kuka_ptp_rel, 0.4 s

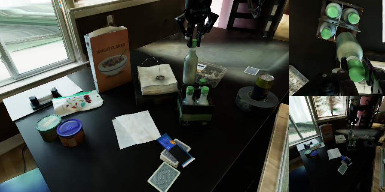R joints 4 -16 -12 -142 -5 125 37, 431 -65 311, -2 0 -100, 65 76 -1, 25. Camera 198 505 534, 50 -63 -59, -80 -60 -3

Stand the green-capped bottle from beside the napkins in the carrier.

PTP_REL {A1 0.00, A2 1.82, A3 -0.17, A4 -1.44, A5 0.20, A6 3.25, A7 -0.19}
GRIP(0.1)
